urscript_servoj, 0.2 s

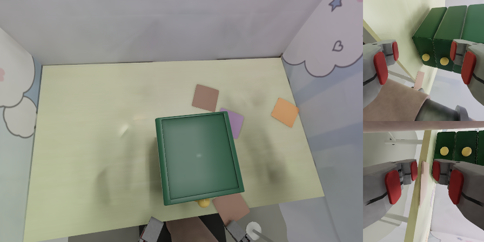R joints -143 114 -57 59 108 -88 -85, 90 -110 8, 81 55 -22, 18 13 97, 39. L joints -94 -93 -74 -92 27 147 121, 139 136 91, 75 -50 -44, 36 -24 90, 106. Camera 285 102 629, 26 -14 -95, -11 -99 12
servoj([-2.5026, 1.9911, -1.0029, 1.0322, 1.8770, -1.5431, -1.4775]) # right
rq_move(162) # right
servoj([-1.6408, -1.6316, -1.2869, -1.6105, 0.4798, 2.5669, 2.1195]) # left
rq_move(0) # left

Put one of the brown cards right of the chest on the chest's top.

servoj([-2.4600, 1.9763, -1.0111, 0.9913, 1.8860, -1.5432, -1.4815]) # right
servoj([-1.6374, -1.6318, -1.2855, -1.6114, 0.4809, 2.5626, 2.1176]) # left
rq_move(1) # left
